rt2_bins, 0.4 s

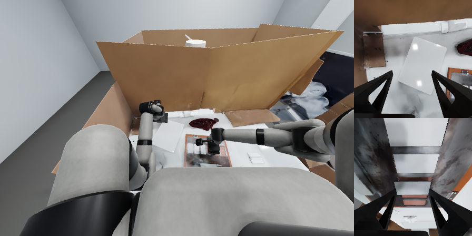R 384 -180 39, -2 -14 -99, 99 -12 -1, 73. L 538 191 179, 48 1 -87, 0 -100 -1, 89. Base. Camera 65 60 693, 69 1 -72, 0 -100 -1

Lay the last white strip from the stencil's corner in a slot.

0 130 128 128 128 127 129 58 128 128 128 128 128 128 3 128 128 128
